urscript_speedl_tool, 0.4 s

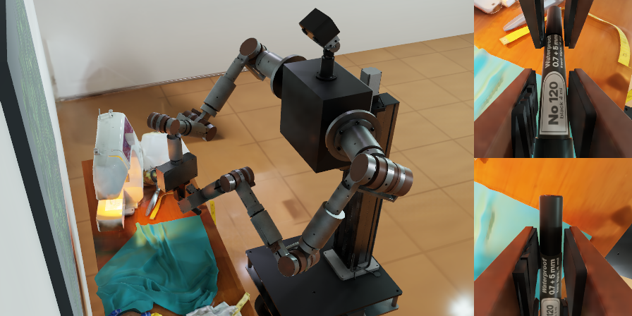R -205 1193 1504, 2 100 -2, 73 0 69, 14. L -169 1193 1464, -49 70 52, 73 0 68, 18. Base. Camera 1297, 0 56 83, 100 0 0

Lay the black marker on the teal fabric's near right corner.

speedl(in_tool([0.000, 0.000, 0.000, 0.00, 0.00, -0.01]), a=5) # right
rq_move(151) # right
speedl(in_tool([0.000, 0.000, 0.000, 0.00, 0.00, 0.00]), a=5) # left
rq_move(255) # left
set_base([0.000, 0.000, 0.000])
